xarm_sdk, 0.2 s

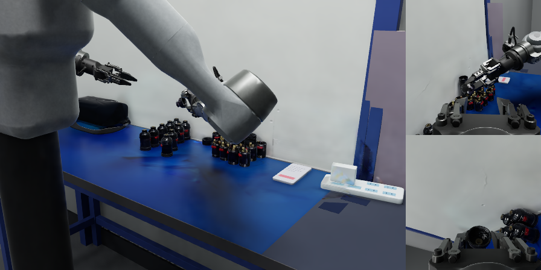R 581 15 177, 57 80 -19, 21 -36 -91, 41. L 483 163 246, 35 -89 -30, -94 -34 -8, 51. Camera -461 -743 475, 79 52 -31, 55 -83 0
right.set_servo_cartesian([581.0, 15.4, 177.5, -101.7, -21.7, -31.0])
right.set_gripper_position(386)
left.set_servo_cartesian([483.3, 162.9, 245.8, -165.1, -71.9, -84.2])
left.set_gripper_position(487)

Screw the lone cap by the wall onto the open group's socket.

right.set_servo_cartesian([561.2, 1.9, 190.9, -88.1, -5.1, -34.7])
right.set_gripper_position(268)
left.set_servo_cartesian([509.1, 110.3, 235.2, -163.1, -74.9, -88.1])
left.set_gripper_position(497)
